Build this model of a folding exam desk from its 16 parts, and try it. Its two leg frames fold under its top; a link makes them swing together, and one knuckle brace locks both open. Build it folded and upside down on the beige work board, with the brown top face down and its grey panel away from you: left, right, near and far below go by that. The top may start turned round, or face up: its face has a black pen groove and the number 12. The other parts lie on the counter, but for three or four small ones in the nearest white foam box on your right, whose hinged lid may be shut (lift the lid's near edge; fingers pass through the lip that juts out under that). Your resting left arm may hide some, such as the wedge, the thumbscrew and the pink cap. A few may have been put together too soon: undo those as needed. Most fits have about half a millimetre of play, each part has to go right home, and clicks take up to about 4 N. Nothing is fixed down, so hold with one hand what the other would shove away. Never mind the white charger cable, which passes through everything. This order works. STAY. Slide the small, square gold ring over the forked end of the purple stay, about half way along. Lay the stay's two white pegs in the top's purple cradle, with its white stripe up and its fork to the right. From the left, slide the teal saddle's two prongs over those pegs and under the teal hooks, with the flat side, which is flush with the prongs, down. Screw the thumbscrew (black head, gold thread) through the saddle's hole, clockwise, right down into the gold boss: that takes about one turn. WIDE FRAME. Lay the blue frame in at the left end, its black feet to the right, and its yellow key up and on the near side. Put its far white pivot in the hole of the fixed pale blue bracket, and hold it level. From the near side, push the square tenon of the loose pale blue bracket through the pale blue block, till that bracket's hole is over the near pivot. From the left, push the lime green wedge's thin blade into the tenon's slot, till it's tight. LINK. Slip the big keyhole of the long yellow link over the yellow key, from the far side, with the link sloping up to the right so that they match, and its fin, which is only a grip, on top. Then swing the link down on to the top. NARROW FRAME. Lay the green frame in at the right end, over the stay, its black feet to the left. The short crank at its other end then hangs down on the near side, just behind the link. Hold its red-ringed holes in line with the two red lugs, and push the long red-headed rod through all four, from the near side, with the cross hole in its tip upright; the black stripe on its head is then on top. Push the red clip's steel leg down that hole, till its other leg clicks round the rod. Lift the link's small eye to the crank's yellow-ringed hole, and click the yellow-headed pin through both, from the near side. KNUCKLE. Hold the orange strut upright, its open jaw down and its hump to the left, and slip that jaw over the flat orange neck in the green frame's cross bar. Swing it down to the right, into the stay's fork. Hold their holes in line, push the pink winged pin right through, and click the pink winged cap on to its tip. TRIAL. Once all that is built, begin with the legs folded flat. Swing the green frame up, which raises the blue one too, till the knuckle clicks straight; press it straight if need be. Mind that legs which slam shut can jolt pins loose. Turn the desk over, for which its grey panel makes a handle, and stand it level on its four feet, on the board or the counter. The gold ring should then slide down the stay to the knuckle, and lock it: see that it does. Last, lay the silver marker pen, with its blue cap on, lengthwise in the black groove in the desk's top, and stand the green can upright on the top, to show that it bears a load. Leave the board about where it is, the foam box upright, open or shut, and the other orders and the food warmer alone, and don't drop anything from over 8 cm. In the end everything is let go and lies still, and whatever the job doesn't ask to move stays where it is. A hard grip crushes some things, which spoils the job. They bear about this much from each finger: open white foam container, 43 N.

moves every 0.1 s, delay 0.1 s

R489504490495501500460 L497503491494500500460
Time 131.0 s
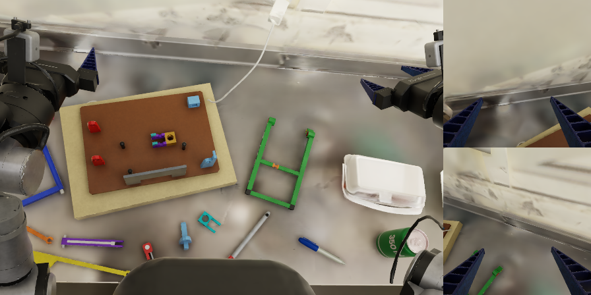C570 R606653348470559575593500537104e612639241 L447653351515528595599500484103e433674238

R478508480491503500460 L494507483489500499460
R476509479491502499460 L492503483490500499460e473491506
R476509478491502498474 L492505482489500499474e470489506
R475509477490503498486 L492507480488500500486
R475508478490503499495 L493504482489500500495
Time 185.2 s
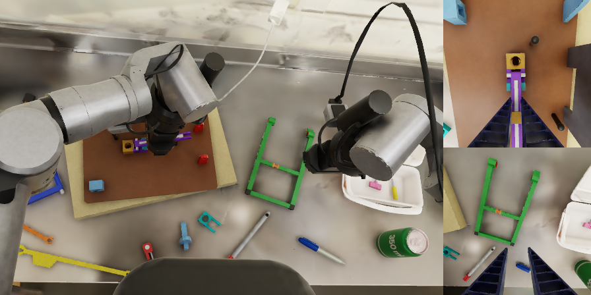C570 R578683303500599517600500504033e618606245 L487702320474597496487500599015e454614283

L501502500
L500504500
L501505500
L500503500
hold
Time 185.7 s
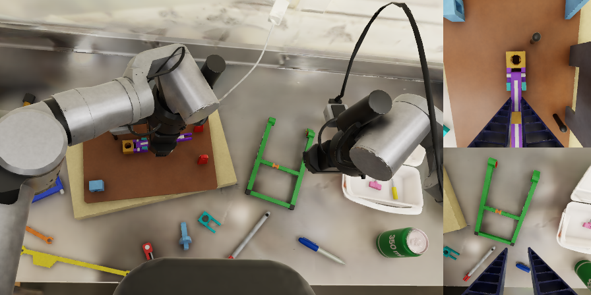C570 R578683303500599517600500504033e618606245 L487704320474597496487500599015e455615283

hold
hold
L500501500500500500514
L500501500500500500514
L500500500500500500512
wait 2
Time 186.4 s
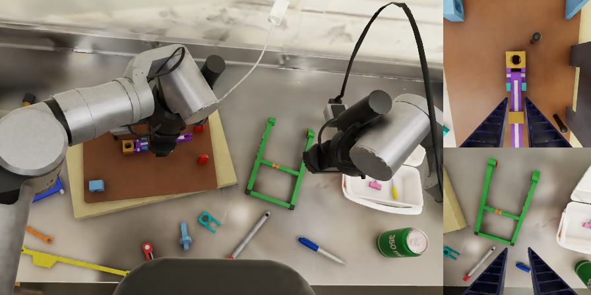C570 R578683303500599517600500504033e618606245 L487704320474597496487500599028e455614283

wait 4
L504487501
L507474501
L516474492500505499500
L520481481500509499500
L518489481500509499500
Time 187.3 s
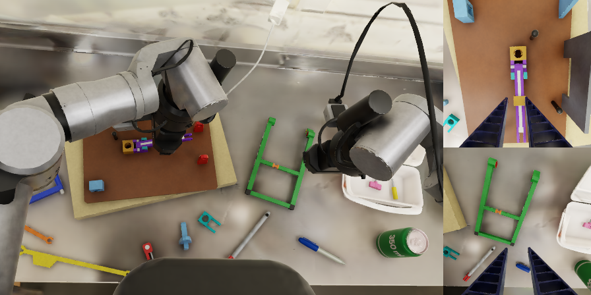C570 R578683303500599517600500504033e618606245 L493695315474597498494500600028e456610283

L518491480500510499500
L520493476500511499500
L522493474500512499500
L521497474500512499500
L523500472500513499500
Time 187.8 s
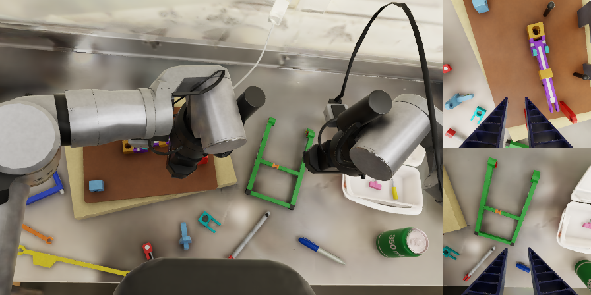C570 R578683303500599517600500504033e618606245 L501692304475597503512500599028e457607283

L522501474500513499500
L522506475500513499500
L522512475500513500500
L520514475500512500500
L517517477500512500500
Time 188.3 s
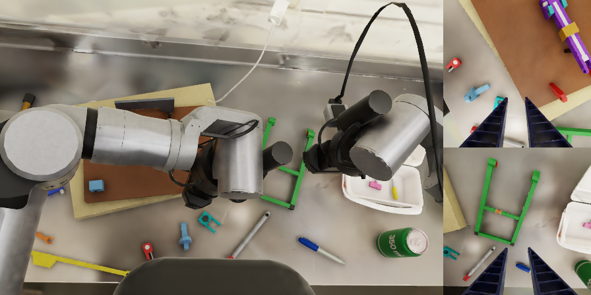C570 R578683303500599517600500504033e618606245 L512696291477597508534500594028e463608282

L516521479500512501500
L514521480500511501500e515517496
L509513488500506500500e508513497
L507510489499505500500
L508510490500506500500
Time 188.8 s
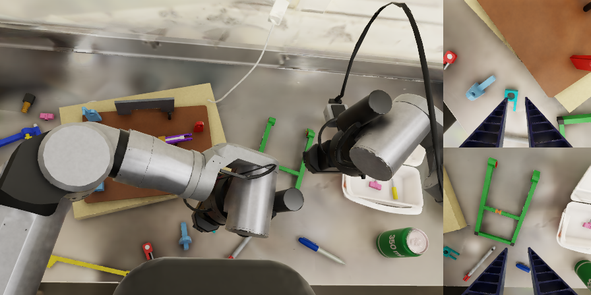C570 R578683303500599517600500504033e618606245 L518704283478597512549500587028e470614280

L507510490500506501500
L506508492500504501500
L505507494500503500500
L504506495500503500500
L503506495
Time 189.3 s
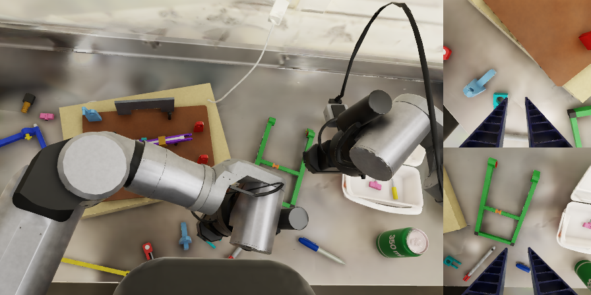C570 R578683303500599517600500504033e618606245 L521709279479597514556500583028e474616278

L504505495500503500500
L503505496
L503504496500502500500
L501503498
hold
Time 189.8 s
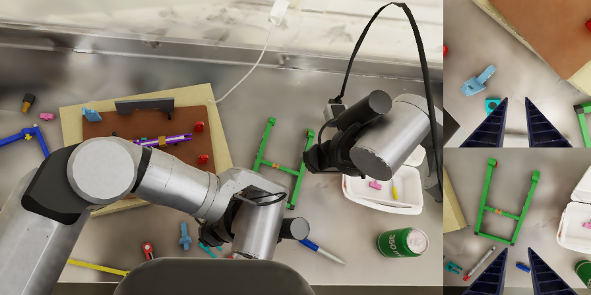C570 R578683303500599517600500504033e618606245 L522710277479597515558500581028e475617277

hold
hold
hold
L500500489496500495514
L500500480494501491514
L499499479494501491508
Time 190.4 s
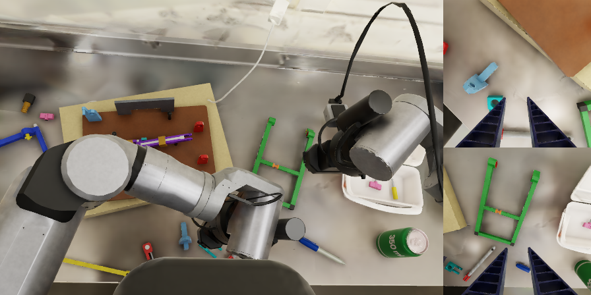C570 R578683303500599517600500504033e618606245 L522711274485598511559500581040e472617279

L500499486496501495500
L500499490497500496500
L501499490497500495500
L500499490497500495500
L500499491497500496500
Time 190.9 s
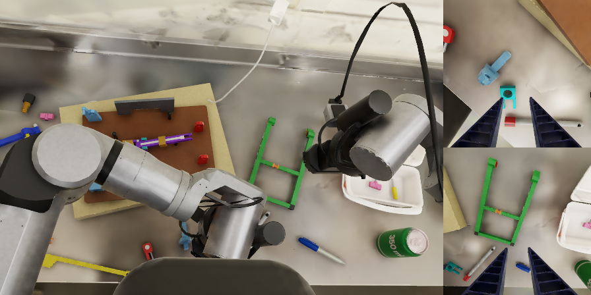C570 R578683303500599517600500504033e618606245 L521711267495600504559500581041e464618281

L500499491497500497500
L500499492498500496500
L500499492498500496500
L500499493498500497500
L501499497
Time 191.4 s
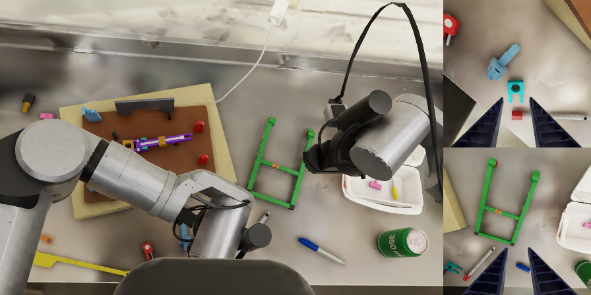C570 R578683303500599517600500504033e618606245 L521711263500600500559500580041e460619282

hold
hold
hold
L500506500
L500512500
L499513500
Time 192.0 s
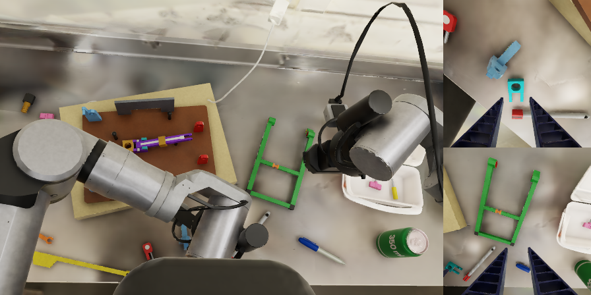C570 R578683303500599517600500504033e618606245 L521713264501600500559500581041e460620282

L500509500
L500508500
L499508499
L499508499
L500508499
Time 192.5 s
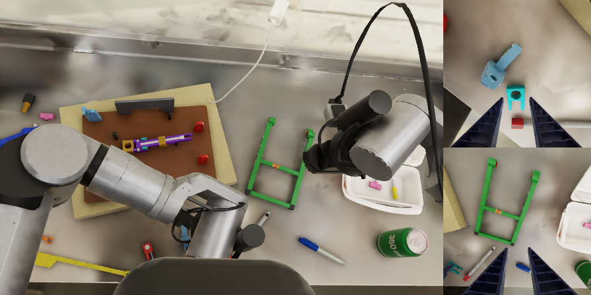C570 R578683303500599517600500504033e618606245 L521717264501600500559500581041e460623281

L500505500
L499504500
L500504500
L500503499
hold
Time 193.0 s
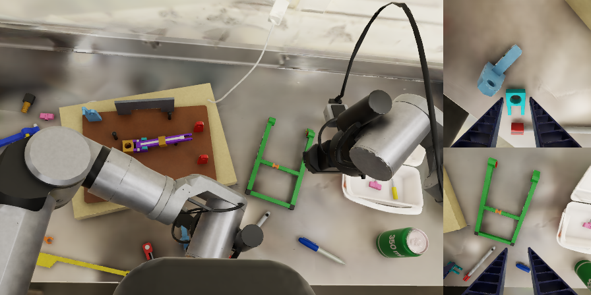C570 R578683303500599517600500504033e618606245 L522719264501600500559500581041e460624281

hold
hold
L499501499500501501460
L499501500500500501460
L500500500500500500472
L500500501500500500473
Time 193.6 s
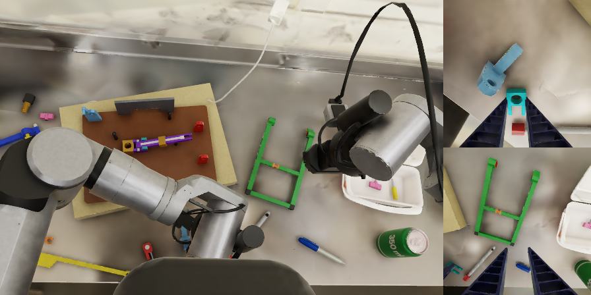C570 R578683303500599517600500504033e618606245 L522719263500600500560500580027e460622281

L500500501500500500473
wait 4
L500485500
L500470500
L501455501500495499490
L499447502500490500490
L490462512501490500490
L482480520501491499490e473495503
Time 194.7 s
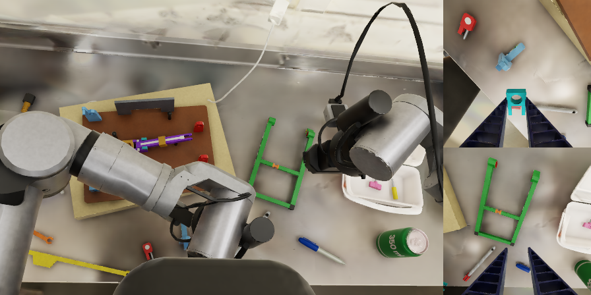C570 R578683303500599517600500504033e618606245 L520700266500600500550500587027e455615283

L476489522500491500490e469501501
L477493521500492499490
L476497522500492499490
L475500523500492500490
L485500513499495500490
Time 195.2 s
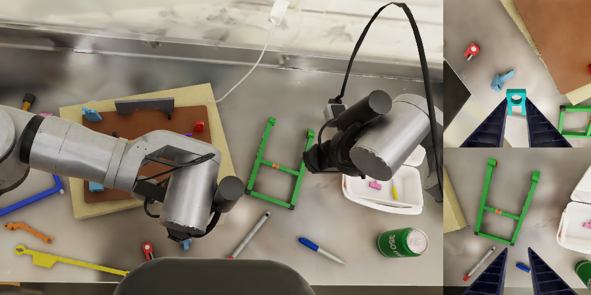C570 R578683303500599517600500504033e618606245 L506697279499600500535500594027e440612283

L485500514499495500490
L480499520500493499490
L474499526501491500490
L485500514500495500490
L485500514500495499490e486505496
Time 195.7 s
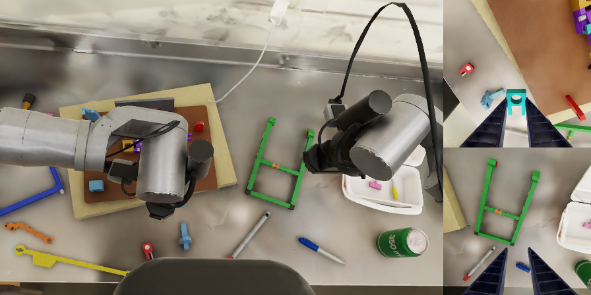C570 R578683303500599517600500504033e618606245 L497697289500600500525500597027e431612282

L480500520500493499490
L474500526500490500490
L485499515499494500490
L485499515500494500490
L480499520500493500490
